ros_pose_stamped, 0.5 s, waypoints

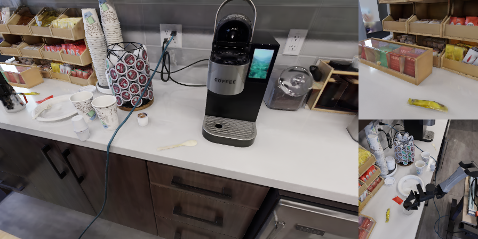R 513 389 100, 80 60 -7, 60 -80 0, 52. Camera 70 -580 453, 77 24 -59, 30 -95 0
pose: {position: {x: 0.5132, y: 0.3886, z: 0.1005}, orientation: {x: -0.695, y: -0.232, z: -0.645, w: 0.217}}
gripper: {position: 0.0516}

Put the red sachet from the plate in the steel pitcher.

pose: {position: {x: 0.5163, y: 0.3854, z: 0.1025}, orientation: {x: -0.695, y: -0.231, z: -0.647, w: 0.214}}
gripper: {position: 0.0477}
